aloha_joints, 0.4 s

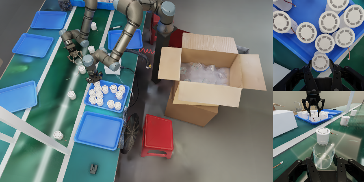R joints -88 -168 -71 -9 148 -65, 759 -109 27, 17 86 -49, 98 -19 0, 57. L joints -83 -148 -72 -50 90 -70, 772 187 69, 0 0 -100, 97 -23 0, 56. Camera 1072 1026 1466, -31 -35 -88, -74 67 0
[-1.445, -2.590, -1.249, -0.878, 1.566, -1.224, 0.64, -1.536, -2.930, -1.242, -0.160, 2.592, -1.138, 0.65]

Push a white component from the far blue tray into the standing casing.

[-1.445, -2.521, -1.251, -0.945, 1.566, -1.224, 0.53, -1.536, -2.930, -1.242, -0.160, 2.592, -1.138, 0.65]
